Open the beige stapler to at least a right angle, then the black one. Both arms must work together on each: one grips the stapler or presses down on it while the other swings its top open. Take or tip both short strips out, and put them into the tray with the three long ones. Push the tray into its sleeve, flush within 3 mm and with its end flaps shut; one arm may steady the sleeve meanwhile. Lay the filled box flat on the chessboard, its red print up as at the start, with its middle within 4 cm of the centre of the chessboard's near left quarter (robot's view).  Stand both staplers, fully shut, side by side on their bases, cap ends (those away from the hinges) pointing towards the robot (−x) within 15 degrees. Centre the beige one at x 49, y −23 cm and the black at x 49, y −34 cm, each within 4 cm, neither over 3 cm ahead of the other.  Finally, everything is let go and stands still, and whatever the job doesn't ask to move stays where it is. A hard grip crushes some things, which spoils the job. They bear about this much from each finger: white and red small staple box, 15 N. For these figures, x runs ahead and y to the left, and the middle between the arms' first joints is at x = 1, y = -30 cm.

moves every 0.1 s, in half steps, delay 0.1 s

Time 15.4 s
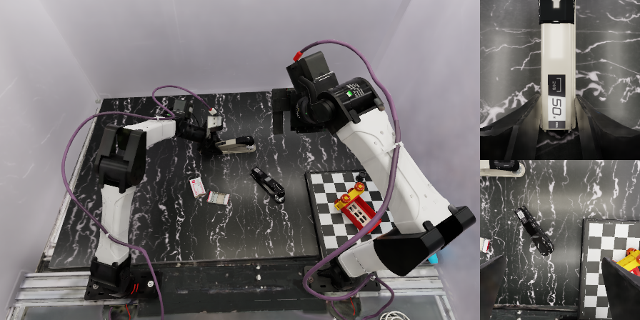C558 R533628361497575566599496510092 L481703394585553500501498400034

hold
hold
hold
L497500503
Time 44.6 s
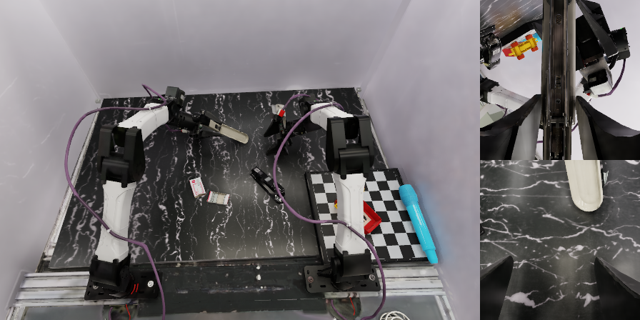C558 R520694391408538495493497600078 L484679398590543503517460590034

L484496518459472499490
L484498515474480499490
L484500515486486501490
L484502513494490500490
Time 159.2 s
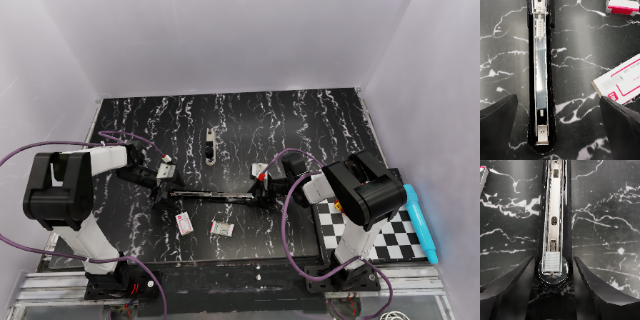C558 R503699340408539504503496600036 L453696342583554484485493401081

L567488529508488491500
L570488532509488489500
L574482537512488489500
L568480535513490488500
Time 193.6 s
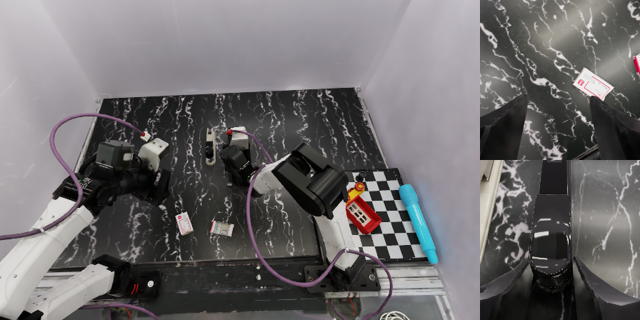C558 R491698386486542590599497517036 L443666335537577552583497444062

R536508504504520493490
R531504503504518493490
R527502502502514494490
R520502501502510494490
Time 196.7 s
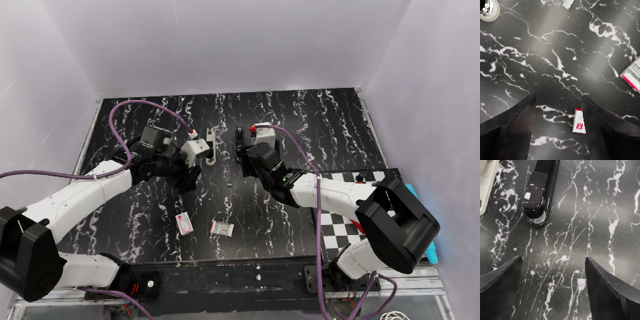C558 R510672366478549584596497527060 L464678346557578525546496411046

R552496424465460483505 L559520517504544495495
R544500430468462483500 L555520513504540495495
R546484431469462484500 L555524510501542496493
R542472433472460486500 L556526509501544496495
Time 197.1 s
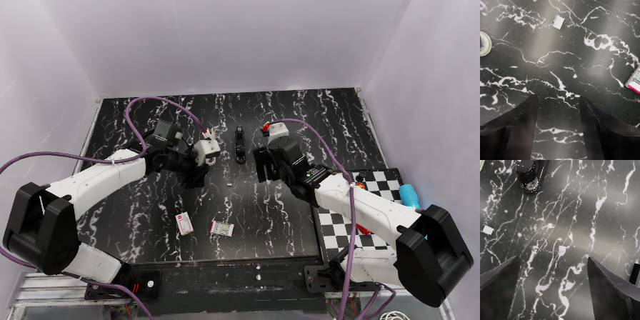C558 R518670357471561574591495541064 L470681350561578516530496405039

R537472439474462488500 L554524507501542496495
R542474436475464489500 L556530503500542497500
R538482435475464489500 L551530496497540497500
R538488435477466490500 L551528496496538499500
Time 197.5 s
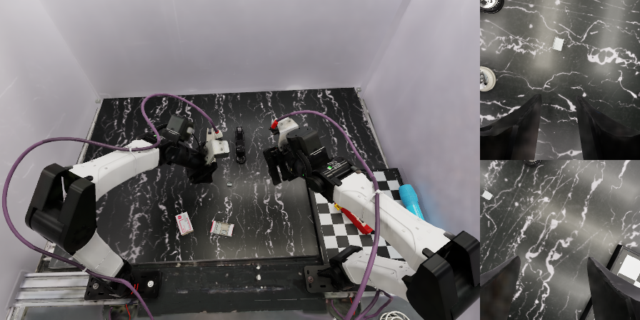C558 R526664351465569563585495553064 L477684355563577507513498401035

R529490445481472491500 L539526491494530498500
R518494455485476495500 L535524487493526499500
R510500464489482498500 L530524484493520499500
R506500471492486501500 L531522485493518499500
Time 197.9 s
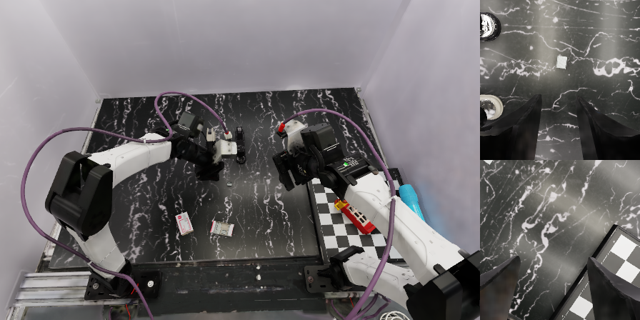C558 R530663345463575555580495560064 L482687358564577500502499400035

R504498477496488502500 L528522482493516499500
R503496481497490503500 L526520482492514501500
R503498484497492503500 L523518486492512501500
R503500484496492502500 L522518484492512501500
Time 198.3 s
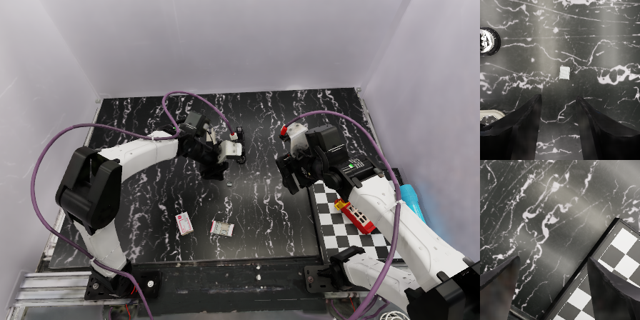C558 R532662342462575554578495563064 L485689359564577498497500400035

R503504484496492502500 L521520481490512499500
R500504487496492502500 L517520477490510499500
R498502490496494502500 L512516476490508499500
R497504492495494503500 L511512475492508501500
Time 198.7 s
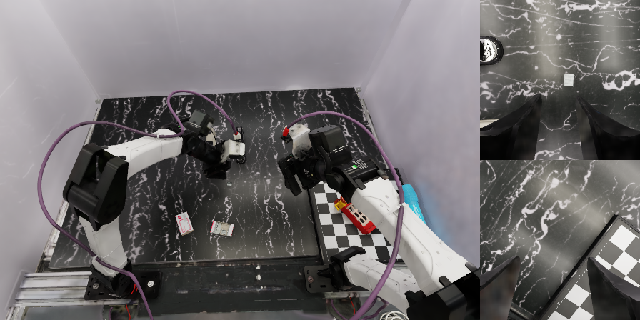C558 R533662341462576553577495564064 L487690360564577496494499400035

R494504492495496503500 L510510477492506501500
R494502495496496505500 L510510477492506501500
R494502495 L507512477492506501500
R495502496 L505512478492504501500
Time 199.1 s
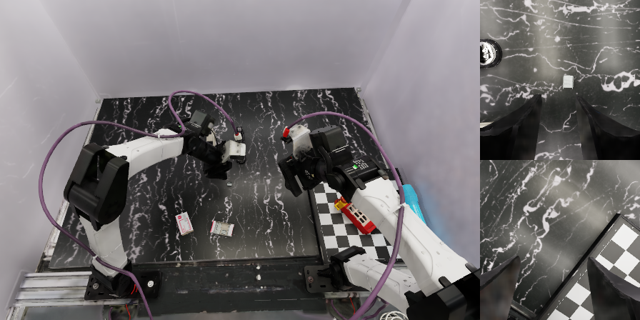C558 R533662341460576551576496565064 L487690359564577494493499400035

L503508484493502499500
L501504490
L500504494
L497504497
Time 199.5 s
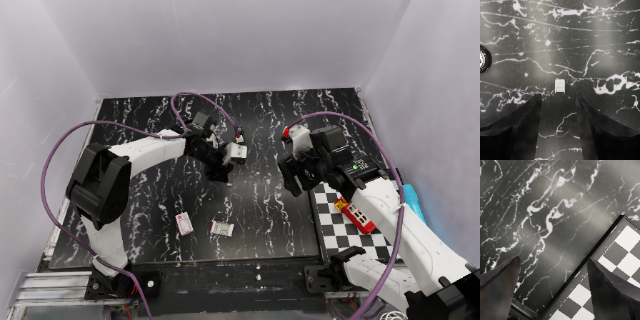C558 R532662340459576551576498565064 L488691358564576492491496400035

L497504497
L497504497
L497504497
L496504499
L496504499
L497504497
L497504497
L496504499
hold
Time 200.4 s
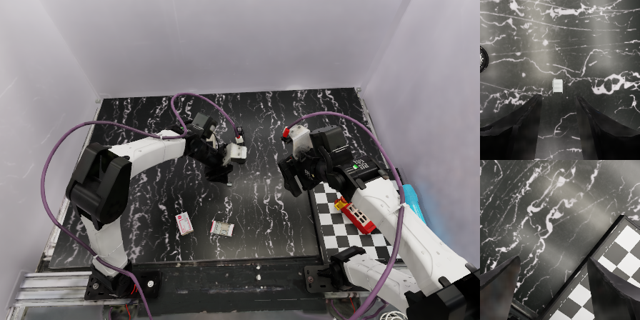C558 R532662340459576551576498565064 L488691357564576491491495401035

hold
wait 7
L504516501
L507532501
L509542502
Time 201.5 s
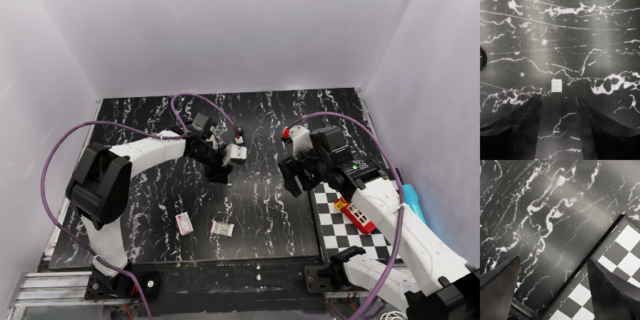C558 R532662340459576550576498565064 L488692357564576491491495400035

L507538504
L510532503
L510524503
L510522503
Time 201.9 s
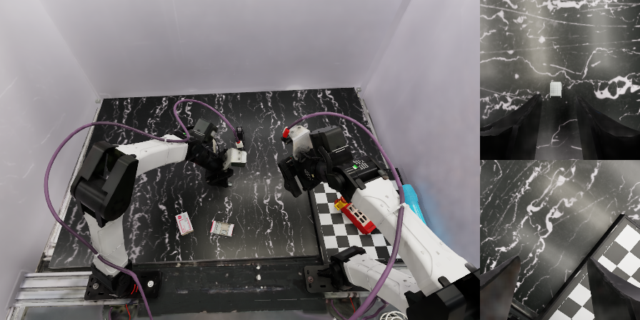C558 R532662340459576551576497565064 L488698357564576491492495400035

L511524502
L510522501
L508522499
L507522498
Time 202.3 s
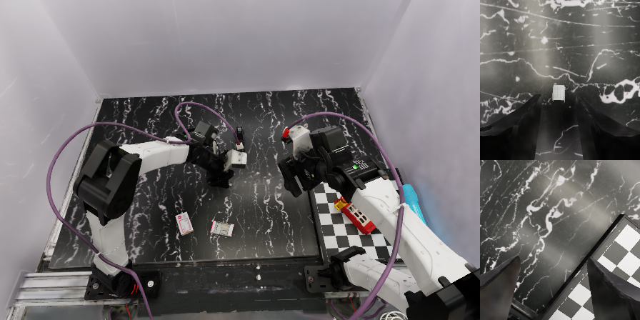C558 R533662340459576551576497565064 L488700357564576491492495400035

L508520497
L508516497
L508510499
L507506498
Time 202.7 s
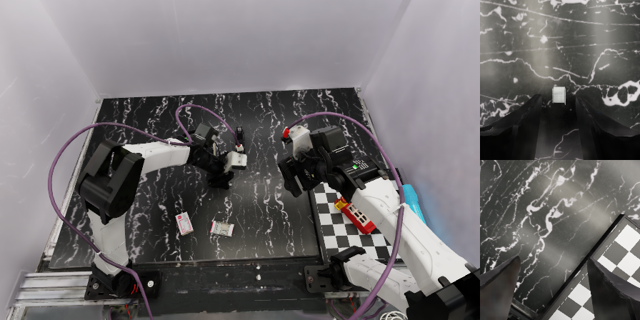C558 R533662340459576551576497565064 L488702357565576492492495400035

L508506497
L505506497
L504504498
hold
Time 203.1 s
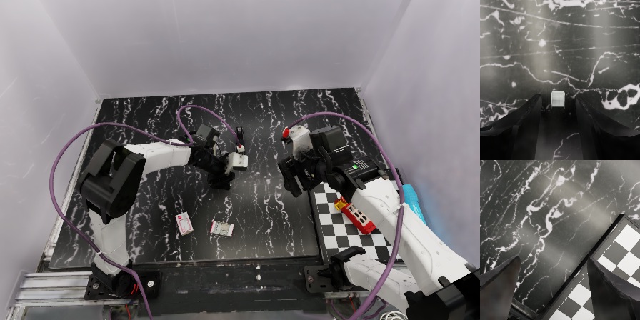C558 R533662340459576551576497565064 L489703357564576491491495400035

hold
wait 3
L500498503502500501495
L500500503502500501495
L500498503502500501492
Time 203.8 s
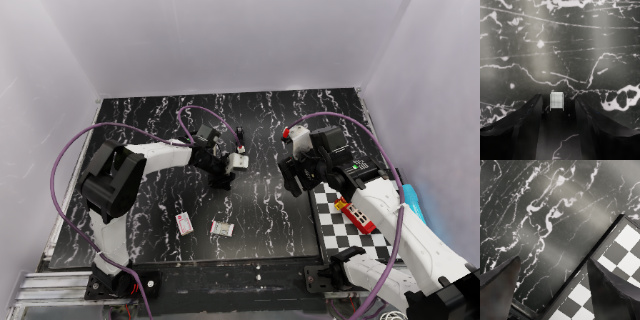C558 R533662340459576551576497565064 L489703357564576491491495400030

L500498503502500501492
L502498501502500501492
L502498501500500500492
L502498501500502500492
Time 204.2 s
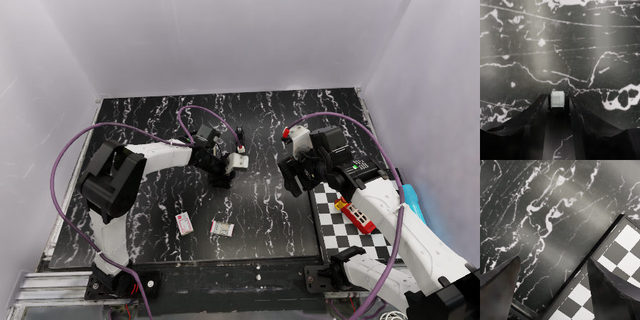C558 R533662340459576551576497565064 L489703357564577491492496400021

L502498501500502500492
L502498501500502500492
L502496501500500500494
L500496500500500500495
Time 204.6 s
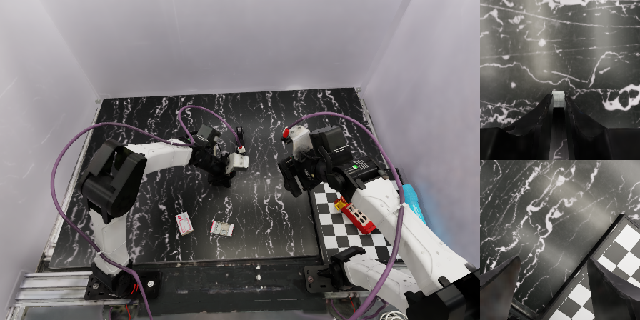C558 R533662340459576551576497565064 L489703357564577491492495400011

L500498500500500500495
L500498500500500500495
L502496501501500498495
L502498501501500498506
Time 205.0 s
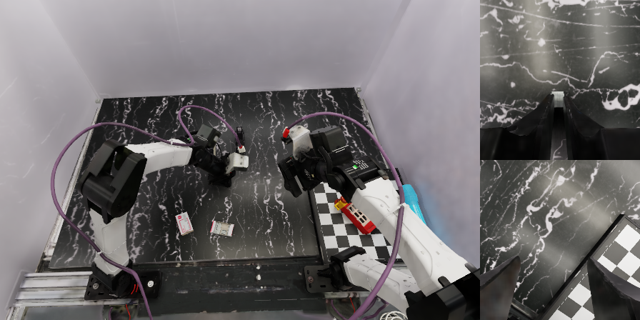C558 R533662340459576551576497565064 L489703357563577491492495400010

hold
L500484500
L502470501
L495458475501502498500
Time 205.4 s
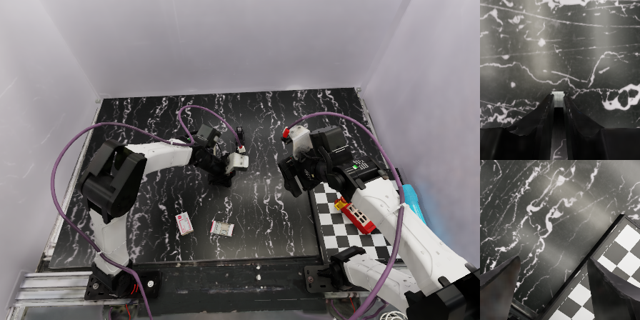C558 R533662340459576551576497565064 L489703357563577491492495400010

L489446451501504498500
L482444426501508498500
L475448407501510498500
L470460400500510500500
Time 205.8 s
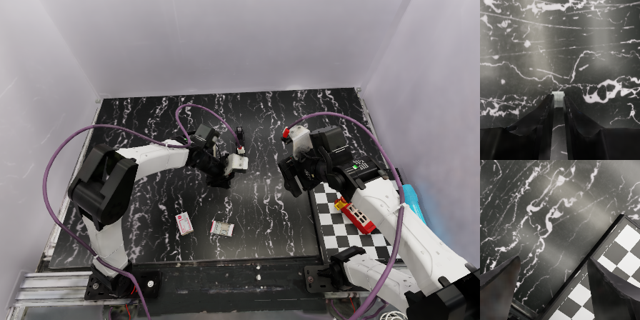C558 R533662340459576551576497565064 L488696350564576490489496401011

L474478422499508502500
L476484421499510502500
L474486422500510500500
L469492413499510502500
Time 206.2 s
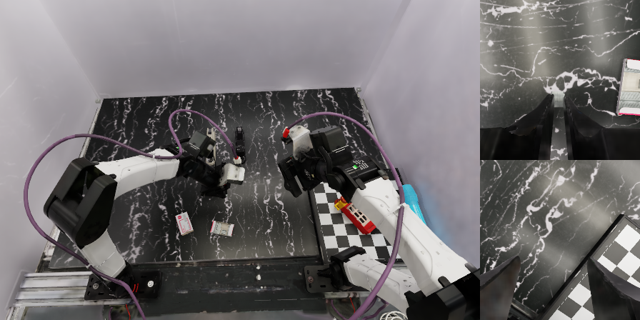C558 R533662340459576551576497565064 L485693339563577487484496401011

L473488421500510500500
L478490436501508498500
L480500446
L481508452
